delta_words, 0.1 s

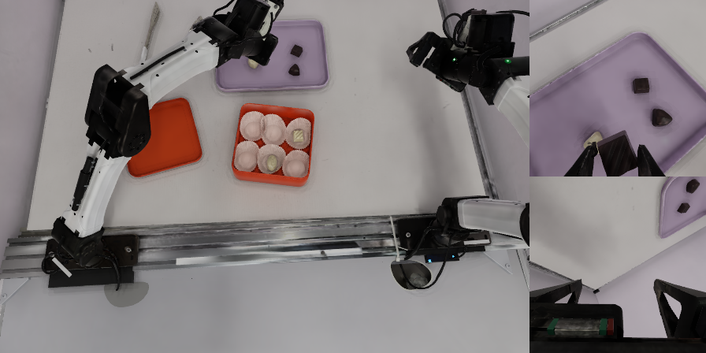R 360 706 524, -17 73 66, -87 -42 24, 90. L 5 779 627, 35 74 57, 83 4 -56, 31. Camera 890, 0 94 34, 100 0 0

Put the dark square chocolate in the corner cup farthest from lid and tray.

R right 0 tipaway 0 L right 14 up 16 near 46 cw 12 tipleft 2 close 4
